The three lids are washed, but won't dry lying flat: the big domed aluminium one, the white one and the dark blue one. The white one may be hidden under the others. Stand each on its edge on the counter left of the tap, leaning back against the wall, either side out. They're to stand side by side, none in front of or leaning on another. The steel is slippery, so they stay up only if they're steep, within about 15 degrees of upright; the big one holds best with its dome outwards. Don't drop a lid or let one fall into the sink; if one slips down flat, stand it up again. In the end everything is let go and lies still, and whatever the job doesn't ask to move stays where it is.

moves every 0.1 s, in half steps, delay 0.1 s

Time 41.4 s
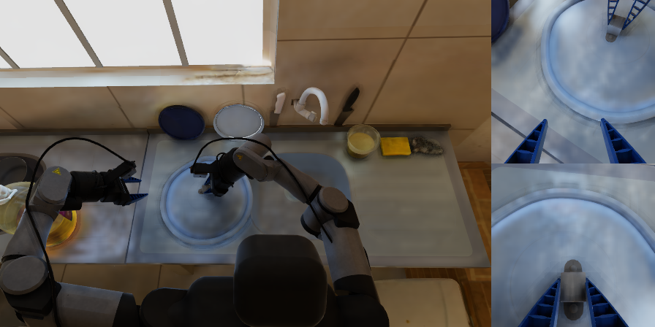C563 R453755355440580493487499599025e542700315 L405737351555576533552500414054e381668267

R484518505
R486520505
R490510503
R496500504
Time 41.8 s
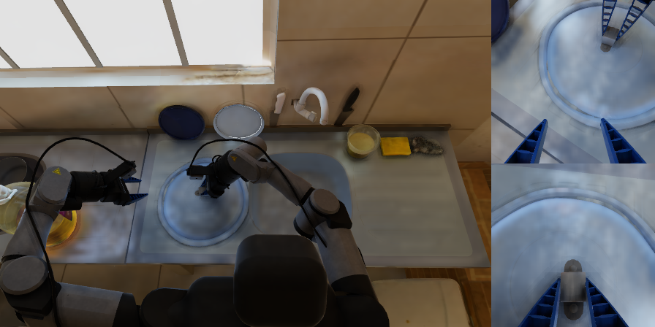C563 R449759355440579493487500599025e538701314 L405737351555576533552500414054e381668267

R498498504500500502531
R498498504500500502531
R498496504500502502525
R498496504500502502506
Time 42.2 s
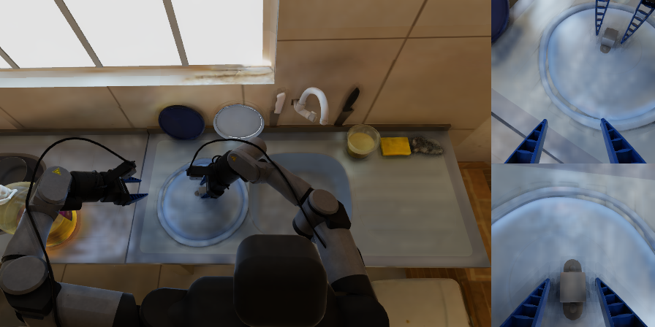C563 R449759355440579492487499599051e537701314 L405737351555576533552500414054e381668267

R500498504
R502500504
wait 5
R516480503
R532458505
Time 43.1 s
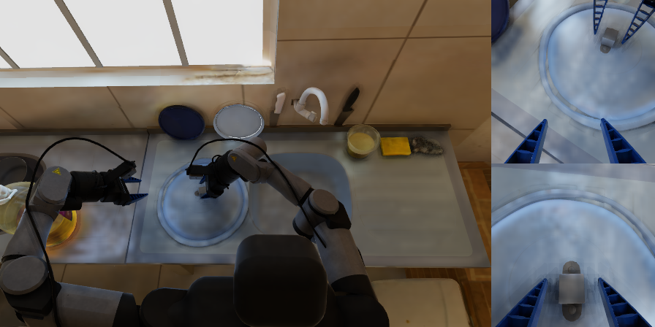C563 R449758356439579493488499599054e539701314 L405737351555576533552500414054e381668267

R548442504
R554436501
R573450488500506504500
R588466475499510506500
